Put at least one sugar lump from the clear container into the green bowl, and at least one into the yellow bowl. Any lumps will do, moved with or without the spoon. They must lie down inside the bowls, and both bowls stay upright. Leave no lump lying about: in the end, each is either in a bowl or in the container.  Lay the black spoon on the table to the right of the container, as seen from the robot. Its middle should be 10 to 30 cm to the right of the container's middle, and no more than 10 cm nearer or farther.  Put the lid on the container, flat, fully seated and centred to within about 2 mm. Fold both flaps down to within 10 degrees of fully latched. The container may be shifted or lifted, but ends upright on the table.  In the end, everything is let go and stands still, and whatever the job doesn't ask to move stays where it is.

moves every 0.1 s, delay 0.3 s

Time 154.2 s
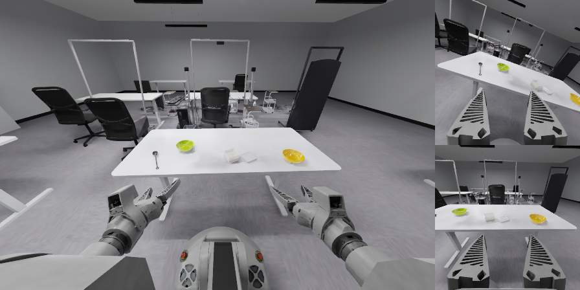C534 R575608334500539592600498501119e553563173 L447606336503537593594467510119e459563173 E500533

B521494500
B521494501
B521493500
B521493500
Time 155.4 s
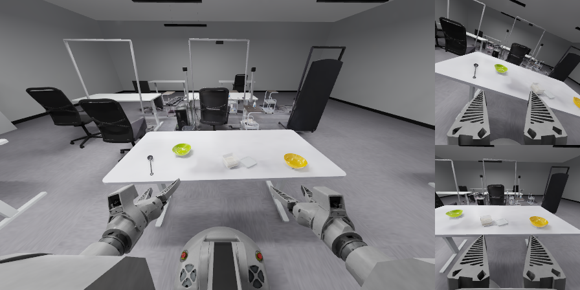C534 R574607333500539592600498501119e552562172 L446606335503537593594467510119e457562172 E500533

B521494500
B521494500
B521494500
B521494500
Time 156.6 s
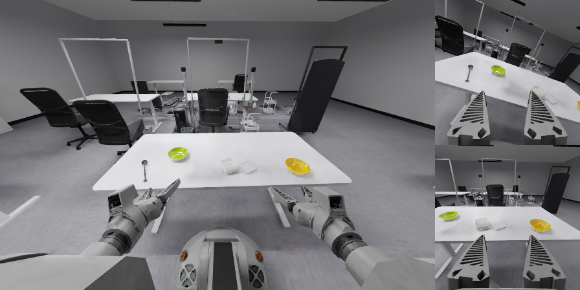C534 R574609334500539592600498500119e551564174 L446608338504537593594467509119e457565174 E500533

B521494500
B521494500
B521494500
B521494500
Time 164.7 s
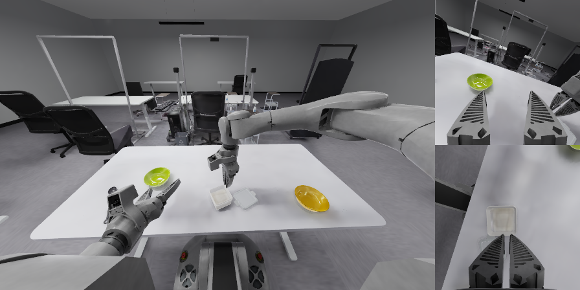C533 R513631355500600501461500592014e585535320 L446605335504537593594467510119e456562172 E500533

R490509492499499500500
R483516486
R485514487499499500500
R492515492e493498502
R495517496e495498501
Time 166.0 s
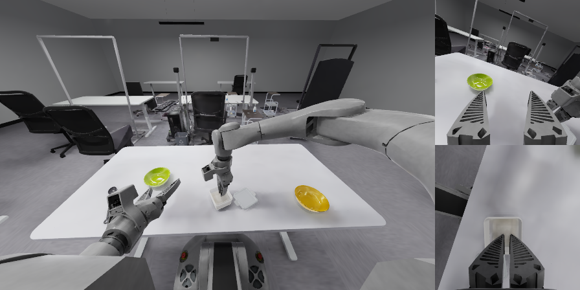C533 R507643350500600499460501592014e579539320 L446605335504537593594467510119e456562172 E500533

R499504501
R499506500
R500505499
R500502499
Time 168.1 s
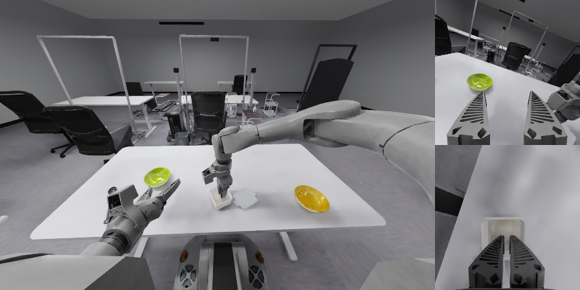C533 R507648350500600499459501591015e578540320 L446605335504537593594467510119e456562172 E500533

R500493500500500500506
R500484500
R501464500
R500448500
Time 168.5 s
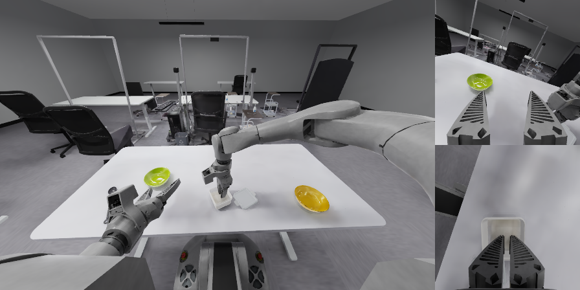C533 R507647350500600500459500591015e578538320 L446605335504537593594467510119e456562172 E500533

R500464502
R501487503
R501498499
R500498498
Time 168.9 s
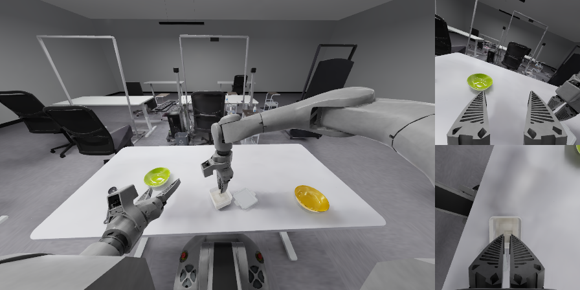C533 R507633350500600500458500591015e579532321 L446605335504537593594467510119e456562172 E500533

R500498498
R500499499
hold
hold
hold
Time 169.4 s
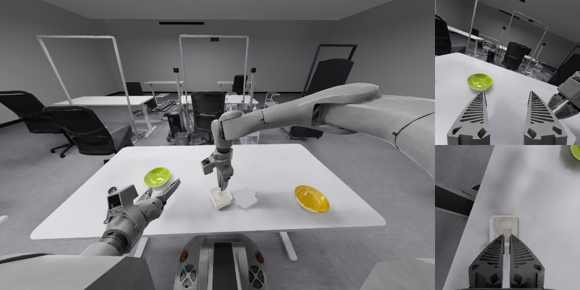C533 R507633350500600500459500591015e581531321 L446605335504537593594467510119e456563173 E500533

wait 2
R511500499 L506503505496505501495
R521500498 L512506511493509502495
R542501498 L524507521489516503492e455574559
R557501499 L530509527485521504492e431588597
R565500500 L534509526483526508492e370553615
R539498501 L524504523488521509492e381523598
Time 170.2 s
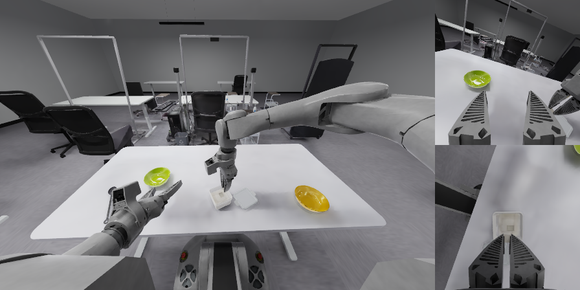C533 R515633349500600499459501591015e588529319 L449609338512547587595469503111e448573182 E500533

R539498501 L524511521483527513492e355488623
R555500499 L529516521478534519492e338445655
R567500497 L531521522473540524492e341401686
R566498498 L527526518470544530492e366363709
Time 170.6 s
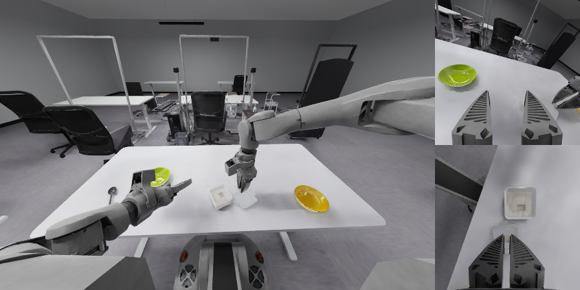C533 R535633348500600499459501591015e606526309 L462612344528556578594467490096e424586207 E500533

R566498498e540493451 L510533516468544538492e412351720
R566498498e535497449 L489538514470541545492e463354715
R565496500 L473539517473538550492e506351704
R565497498 L467538514476539554492e540344692
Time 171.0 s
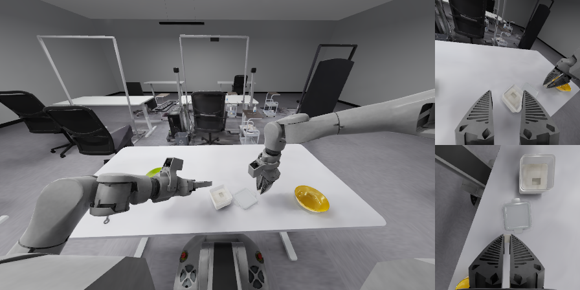C533 R563634345501600498459502591015e622525293 L492616344553568550583470453082e398578245 E500533

R566499497 L466535513480541557492e574335681
R566500497 L464530512485540558492e597332660
R567500496 L461526512490540559492e619329637
R563507495 L452519518495534554492e616342606
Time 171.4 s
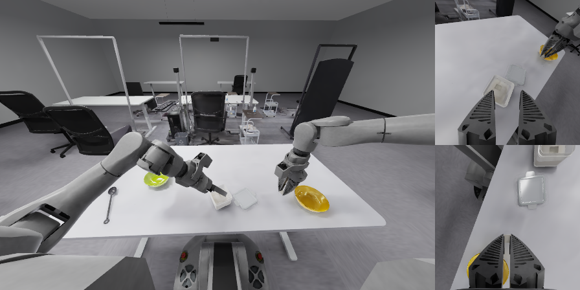C533 R590633345501600499459501591015e631527275 L506626339550585519567476430069e399559287 E500533

R559514495 L444512526501527549492e608359575
R540528496 L440503535505517539492e584384545
R522536500 L451493539507509527492e556414521
R509533497 L477484534507503512492e528449505
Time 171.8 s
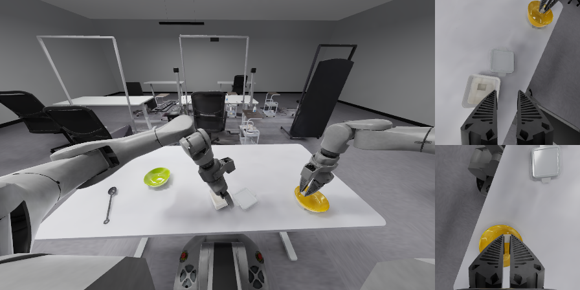C533 R616636342500600499459501591015e634531264 L511635331523597495546484413055e418535315 E500533

R503524495e499491508 L499489516504501502492
R500512497500499500514e500491505 L503497504501500499492
R500496508502499500514 L502500500500500499492e501495499
R499497505501500500509 L501500500500500500492e501495499
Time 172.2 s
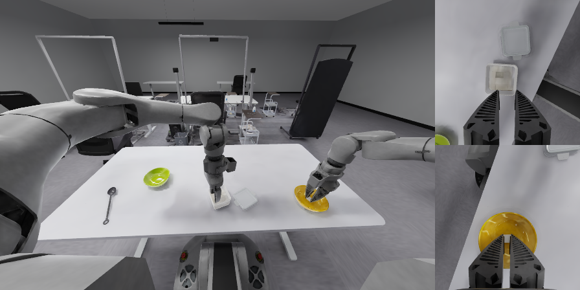C533 R621649340500600498460502591015e634531264 L498633340500600500541500409041e434512323 E500533

L501499502501499500492
R500502499 L502500500500500499492
R500502499 L501501499500500499492
L499501498499500500492
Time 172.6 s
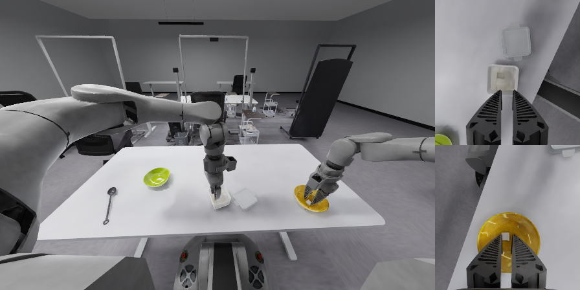C533 R621648343500600500459500591027e634529265 L498633341500600500541501409027e435511323 E500533

L499501499500500501495
hold
hold
hold
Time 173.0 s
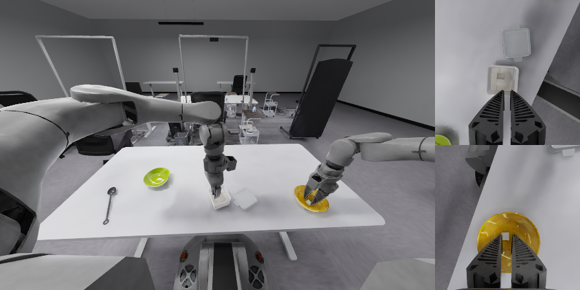C533 R621648343500600500459500591027e634529265 L498633340500600500541500409015e434511323 E500533

hold
R499491499
R500483499
R500471501
R501462503 Le506483498
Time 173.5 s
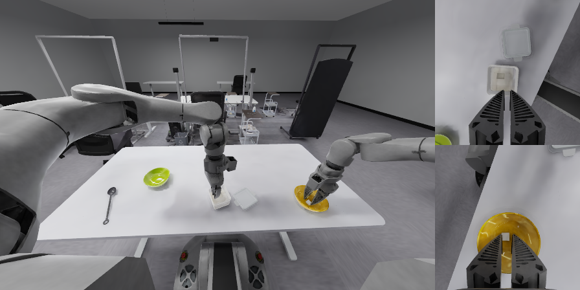C533 R621647342500600499460501591027e634529264 L499633341500600500541501409015e435510323 E500533

R500468506 Le508478498
R500478505e500492496 L503495505
R501489503e500491499
R501488511503499500500 L498502498
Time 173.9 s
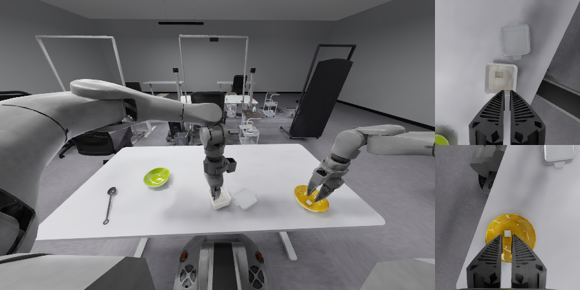C533 R621636340500600498460502591027e634529261 L499633341500600501541501409015e436507323 E500533

R500495506 L498502497
R501498502 Le503491499
R501499502
L501499502
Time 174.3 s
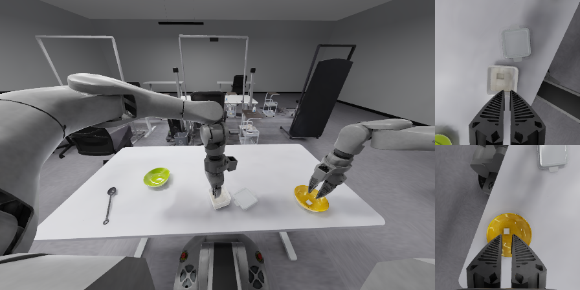C533 R621633342499600500459500591027e634528261 L498633340500600500541500409015e437505322 E500533

hold
hold
hold
hold
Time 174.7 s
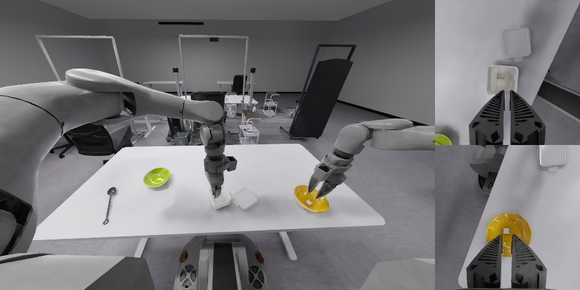C533 R621633342500600500459500591027e634528261 L499633340500600501541501409015e437504322 E500533

hold
hold
L503510504499502500500
L505519508499503500500
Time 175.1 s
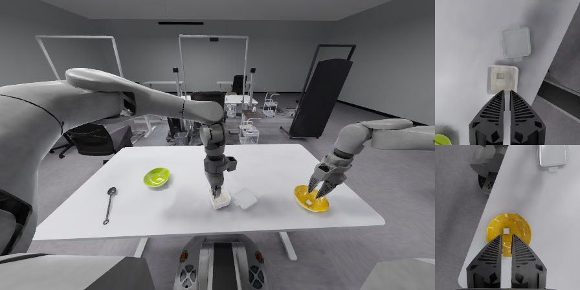C533 R621633342500600500459500591027e634528261 L498633340500600500541501409015e438505322 E500533

L503521503499503500500
L502518500499503500500e512499502
L502514500e515492501
L506506508501502499500
L504505506
